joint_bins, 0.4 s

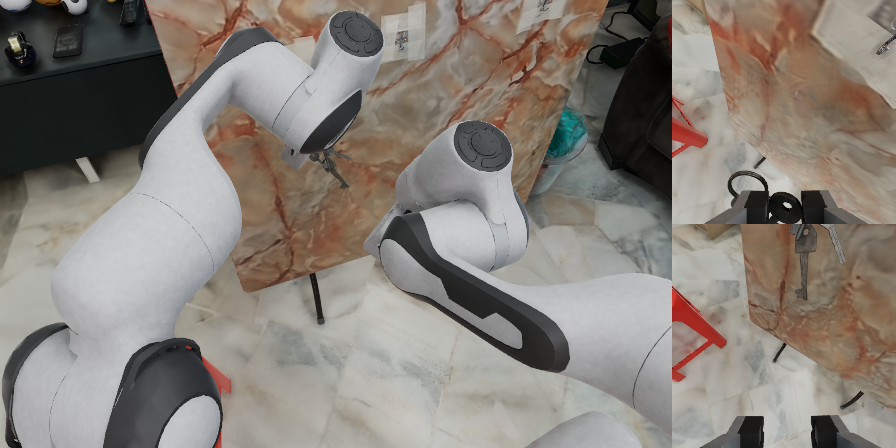R joints 12 -33 -8 -151 1 141 14, 435 -211 384, 37 11 -92, 55 -82 12, 26. L joints 0 27 -46 -81 41 112 -49, 613 -131 436, 40 8 -92, 62 -76 20, 18. Camera 10 38 1061, 54 -18 -83, -32 -95 0

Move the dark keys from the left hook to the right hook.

150 138 109 140 139 147 85 86 135 133 122 136 98 114 117 0
